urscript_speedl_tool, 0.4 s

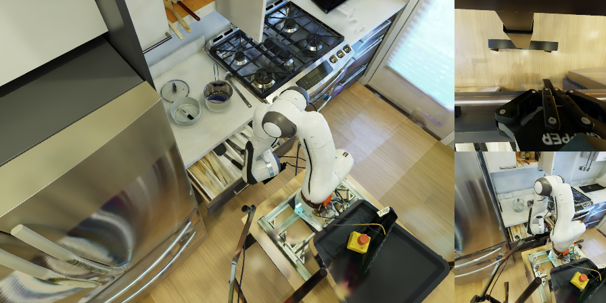R 167 1520 618, 9 99 -10, -78 0 -63, 1. Camera 1431, -1 89 46, 100 1 0

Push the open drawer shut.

speedl(in_tool([-0.100, -0.001, -0.004, 0.00, -0.20, 0.00]), a=5)
rq_move(249)
